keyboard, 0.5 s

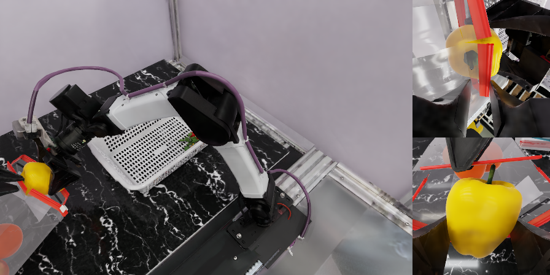R -382 544 324, -71 32 -63, -66 3 75, 69. L -414 492 287, 52 67 53, 46 -74 49, 25. Camera 698, 0 77 64, 100 0 0

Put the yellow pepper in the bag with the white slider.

R> a9 f13 s9 x16 L> f1 x25
